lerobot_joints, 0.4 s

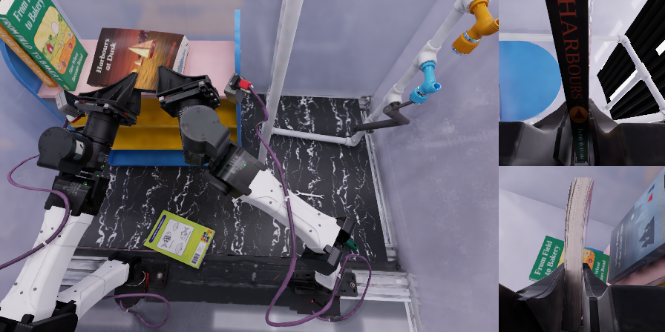R joints 61 111 129 -5 45 65, 350 127 527, 95 26 16, 22 -22 -95, 15. L joints -10 61 67 10 0 -102, 348 204 506, 94 -18 28, -23 25 94, 14. Camera -28 -41 903, 44 0 -90, 4 -100 2
{"right_j1.pos": 61.2, "right_j2.pos": 111.2, "right_j3.pos": 128.8, "right_j4.pos": -4.7, "right_j5.pos": 45.3, "right_j6.pos": 65.4, "right_grip.pos": 15, "left_j1.pos": -10.5, "left_j2.pos": 61.0, "left_j3.pos": 67.4, "left_j4.pos": 9.6, "left_j5.pos": 0.2, "left_j6.pos": -101.6, "left_grip.pos": 14}

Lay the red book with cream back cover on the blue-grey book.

{"right_j1.pos": 64.3, "right_j2.pos": 105.6, "right_j3.pos": 119.1, "right_j4.pos": -0.1, "right_j5.pos": 47.9, "right_j6.pos": 64.1, "right_grip.pos": 89, "left_j1.pos": -10.7, "left_j2.pos": 60.9, "left_j3.pos": 67.5, "left_j4.pos": 10.5, "left_j5.pos": 0.0, "left_j6.pos": -101.2, "left_grip.pos": 0}
